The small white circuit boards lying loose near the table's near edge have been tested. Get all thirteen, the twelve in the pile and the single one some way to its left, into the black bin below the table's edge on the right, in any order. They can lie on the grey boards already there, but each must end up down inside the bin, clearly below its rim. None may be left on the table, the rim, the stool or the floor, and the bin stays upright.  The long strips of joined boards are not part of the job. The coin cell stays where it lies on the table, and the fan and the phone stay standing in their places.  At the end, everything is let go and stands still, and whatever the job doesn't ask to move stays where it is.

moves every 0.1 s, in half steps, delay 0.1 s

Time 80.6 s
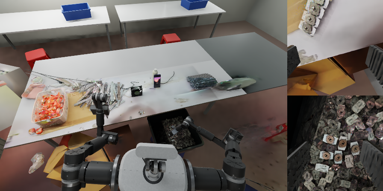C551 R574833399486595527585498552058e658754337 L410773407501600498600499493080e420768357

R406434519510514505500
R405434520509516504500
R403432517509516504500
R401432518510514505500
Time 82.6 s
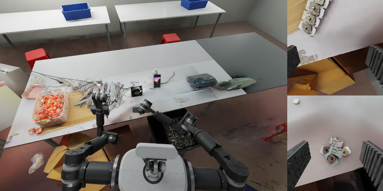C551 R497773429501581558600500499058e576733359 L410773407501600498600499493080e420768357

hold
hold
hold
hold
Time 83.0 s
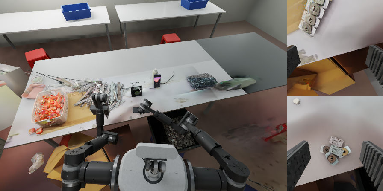C551 R497773429501581558600500498058e576732359 L410773407501600498600499493080e420768357

R499512505500500500495
R500520512501498502495
R501524513500500500490
R505528516500500500490
R504526514500500500495
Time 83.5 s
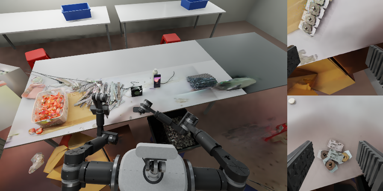C551 R497778432500581559600501499047e577733359 L410773407501600498600499493080e420768357

R504526514
R501524513
R501524513e502494503
R500514507e505492504
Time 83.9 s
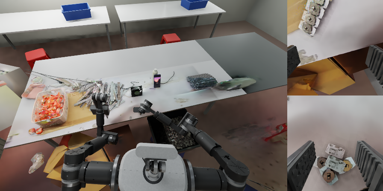C551 R498784435500581558600501499046e576734358 L410773407501600498600499493080e420768357

R502514508
R501524509
R501528506
R501516502
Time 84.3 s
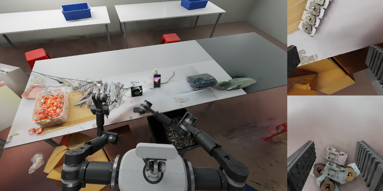C551 R498787437500581559600501498046e576734358 L410773407501600498600499493080e420768357

R500512500
R499516503
R501512502500500500495
R500504500500500500495
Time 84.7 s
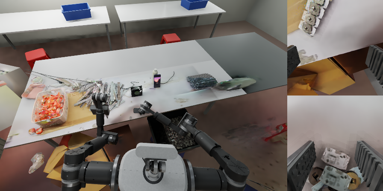C551 R498790437500581559600501499043e576735358 L410773407501600498600499493080e420768357

R500500500500500500490
R500500500500500500490
R500500500500500500490
R500500500500500500490
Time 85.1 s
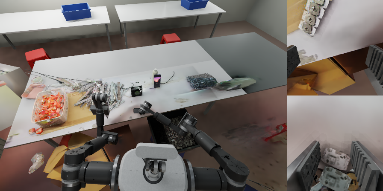C551 R498790437500581559600501499032e576735358 L410773407501600498600499493080e420768357

R500500500500500500490
R500500500500500500495
R500500500500500500495
R500490500500500500495
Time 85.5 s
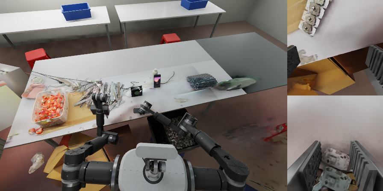C551 R498790437500581559600500499032e576735358 L410773407501600498600499493080e420768357

R500480500500500500505
R513470499
R525462499
R548454499
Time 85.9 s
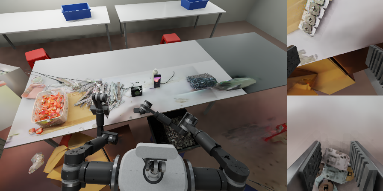C551 R500785436500581559600501499032e579734360 L410773407501600498600499493080e420768357

R565448496
R546470503e553490517
R515492505e520490509
R504498502
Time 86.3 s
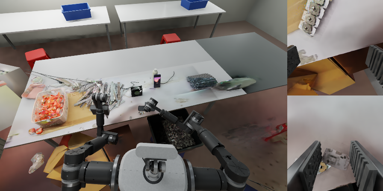C551 R508778436500581559600501499032e588733363 L410773407501600498600499493080e420768357

hold
hold
R519506496496498500500e520504502
R569520479484498500500e565514507
R628530460471498499500e615524508
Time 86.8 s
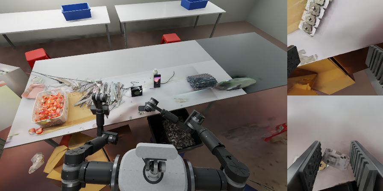C551 R513779433499584554600501501032e596734363 L410773407501600498600499493080e420768357

R661528442464494498500e645524501
R673522430464492498500e657520489
R655512432471492499500e640514483
R603506454483496499500e591506485
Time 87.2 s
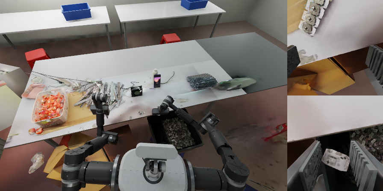C551 R545784418497595530600501507032e619737363 L410773407501600498600499493080e420768357

R545502485e538502493
R511500498
hold
hold
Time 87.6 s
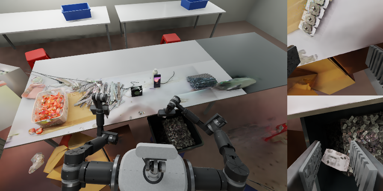C551 R551784416498596528600500507032e630741359 L410773407501600498600499493080e420768357

hold
R515532498e514518489
R553614487498504501500e553560456
R601706455497506502500e596600411
R640762406495504499500e625616370
R596666428493502497500e578566413
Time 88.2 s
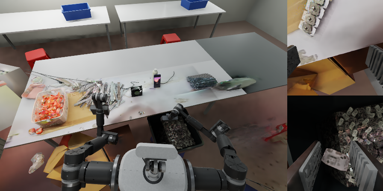C551 R567819409496596529600503505032e642753347 L410773407501600498600499493080e420768357

R588654402492500495500e571554408
R596666381496496498500e583552386
R586636383491496496500e567536406
R542558442493500497500e531512458
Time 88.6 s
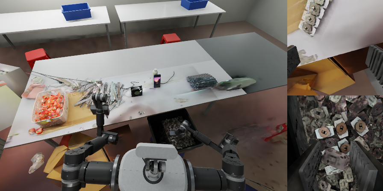C551 R585849388498597524600500507032e657764329 L410773407501600498600499493080e420768357

R511512487
hold
hold
hold
R500500500500500500514
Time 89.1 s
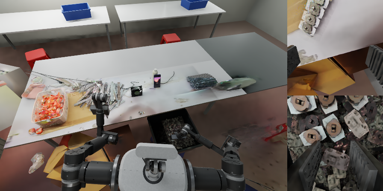C551 R586851386498597524600500507032e660765325 L410773407501600498600499493080e420768357

R500500500500500500512
hold
hold
hold
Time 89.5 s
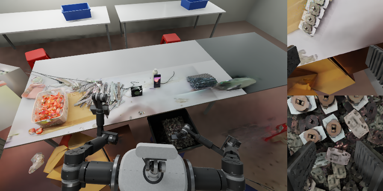C551 R586851386498597524600500507044e660764325 L410773407501600498600499493080e420768357

hold
R494476501
R489454502
R462442514505500501504
R436436522507500500500
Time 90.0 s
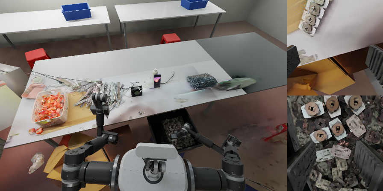C551 R583843387499597524600499507046e657764328 L410773407501600498600499493080e420768357

R418438524507500500500
R412438528508502502500
R408436525507502503500
R408436525507500503500
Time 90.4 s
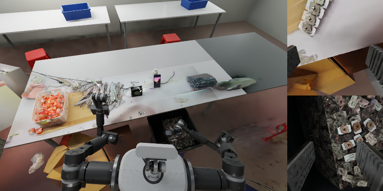C551 R566830392499596529600500505048e646763336 L410773407501600498600499493080e420768357

R406436526508500502500
R411436526508500502500
R408436525508500502500
R408436525507502500500
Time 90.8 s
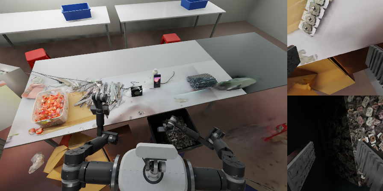C551 R548817397499594535600500504048e630762345 L410773407501600498600499493080e420768357

R407436524505502501500
R407436524507500503500
R407434524508500502500
R409434523508500502500
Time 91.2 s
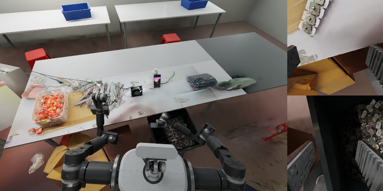C551 R530805403499592539600500502048e612757352 L410773407501600498600499493080e420768357

R407434524507500500500
R410436524507502500500
R410434529508502502500
R413434534507500503500
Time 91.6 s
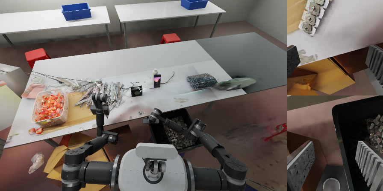C551 R513792409500590544600500501048e594748356 L410773407501600498600499493080e420768357

R419436540508500502500
R429438548510502501500e427432514
R444452539507502500500e443438511
R457458538506502499500
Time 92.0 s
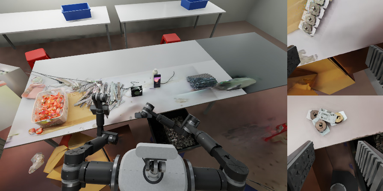C551 R499780418500587549600501499048e580738358 L410773407501600498600499493080e420768357

R477476521
R492492502
hold
hold
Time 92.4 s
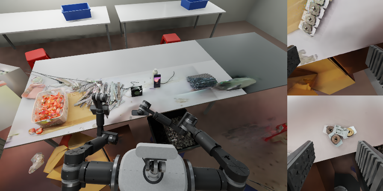C551 R495777420500586551600501499048e575733359 L410773407501600498600499493080e420768357

hold
R500510507500500500495
R499520514500500500495
R500524516498500501492
R501526513498500501493
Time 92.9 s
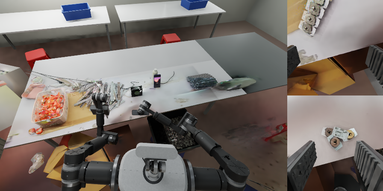C551 R495780423500586550600501499041e575733358 L410773407501600498600499493080e420768357

R501526513
R499524514
R499524514e498492501
R500520512e499492503
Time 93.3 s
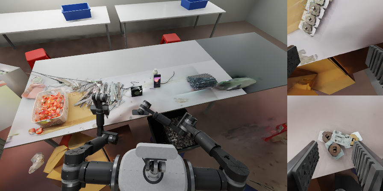C551 R495786426500587550600501499039e575734358 L410773407501600498600499493080e420768357

R502518508
R501522502
R500516500
R499512498
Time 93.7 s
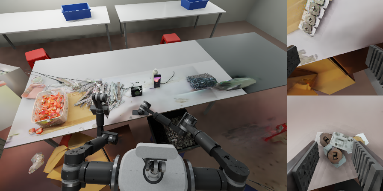C551 R495789427500587550600501499038e575734358 L410773407501600498600499493080e420768357

R499506498500500500495
R500502500500500500495
R500502500500500500490
R500502500500500500490
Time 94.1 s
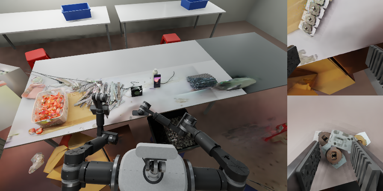C551 R495790427500586550600501499030e575735358 L410773407501600498600499493080e420768357

R500502500500500500490
R500500500500500500490
R500500500500500500490
R500500500500500500490
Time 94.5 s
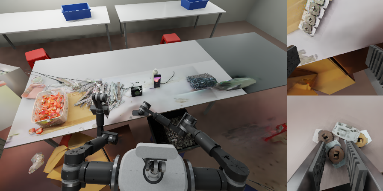C551 R495790427500586550600501499022e575735358 L410773407501600498600499493080e420768357

R500500500500500500495
R500500500500500500495
R500490500500500500495
R500480500500500500505
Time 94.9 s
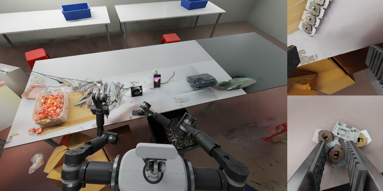C551 R495790427500587550600501499021e575734358 L410773407501600498600499493080e420768357

R512470504
R522462510
R542454519
R559448525e554474528
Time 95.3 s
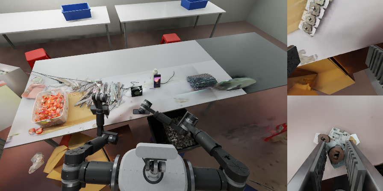C551 R499782428499587550600501499021e578732360 L410773407501600498600499493080e420768357

R539470518e537480519
R514490512
hold
hold
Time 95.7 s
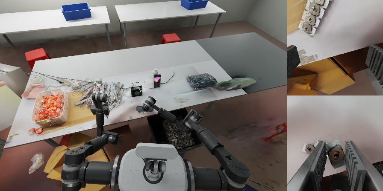C551 R505778430500587550600501499021e586730363 L410773407501600498600499493080e420768357

hold
R513500502e513504502
R545506505498500501500e548512506
R589510507497498502500e592524510
R631518505497498502500e631532507
R656520495497498502500e656532499
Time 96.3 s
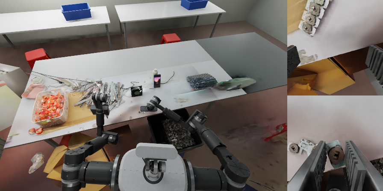C551 R519779430497587548600503501021e601733363 L410773407501600498600499493080e420768357

R671522478495496499500e668528485
R668520461495494496500e664522473
R648516455497494495500e645514466
R621514460497496495500e615506466
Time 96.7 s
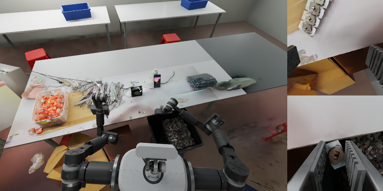C551 R551783422496589545600502507021e629738360 L410773407501600498600499493080e420768357

R574508472e572502475
R533504489e530500489
R509502499
hold
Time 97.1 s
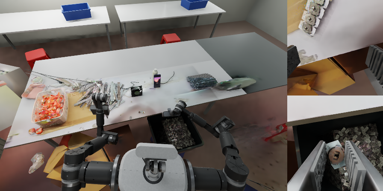C551 R561784419497590544600500507021e641740356 L410773407501600498600499493080e420768357

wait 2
R504536502496500500500e500516493
R515630505487500501500e500556469
R534738491475502501500e500598442
R557798456470502497500e499614421
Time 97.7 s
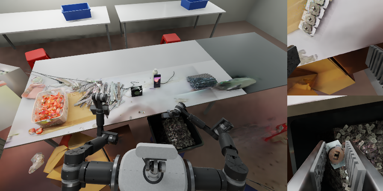C551 R563809420495593537600502508021e641748351 L410773407501600498600499493080e420768357

R568790424474502495500e500606416
R551696427481500495500e500568439
R525586459489500497500e500530472
R505518490
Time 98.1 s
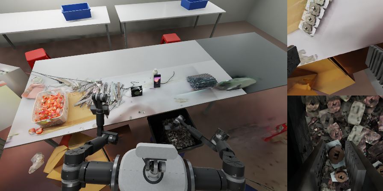C551 R574851408498597523600500507021e641763339 L410773407501600498600499493080e420768357

hold
hold
hold
R498500501500500500514
R498500501500500500512
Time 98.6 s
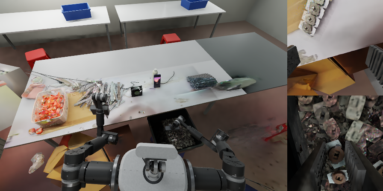C551 R573851409498597523600500507029e641764339 L410773407501600498600499493080e420768357

hold
hold
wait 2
R495474499
R489450497503498501500
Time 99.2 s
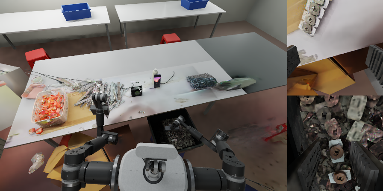C551 R573849408498597523600500507033e641763339 L410773407501600498600499493080e420768357

R457440495505482504525
R430440489505470504525
R413436485508466505510
R406436484508464505500
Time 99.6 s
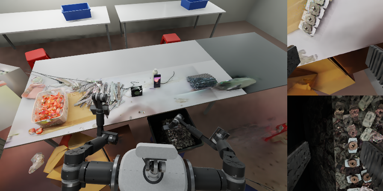C551 R560836406491596526597503525059e640760342 L410773407501600498600499493080e420768357

R405436483506464506500
R404436484507464508500
R406436484509464506500
R407438482508464505500
